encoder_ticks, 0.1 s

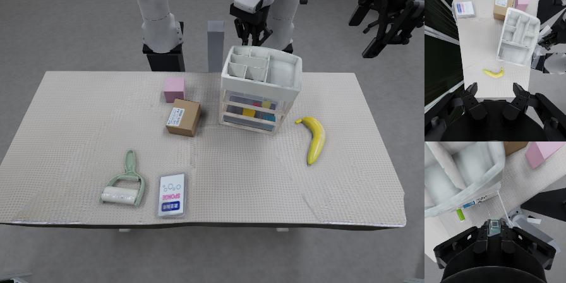R joints 11 -14 52 -153 13 143 42, 213 105 155, 5 -2 -100, -60 -80 -1, 22. L joints -1 -14 2 -119 0 105 47, 485 258 395, 0 0 -100, -100 3 0, 85. Camera 841 -27 659, -45 0 -89, 0 100 0
2173,1884,2636,312,2199,3676,2531,22,2039,1890,2065,695,2050,3246,2585,85

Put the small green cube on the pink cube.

2202,1748,2606,266,2330,3575,2725,0,2039,1890,2065,695,2050,3246,2585,85
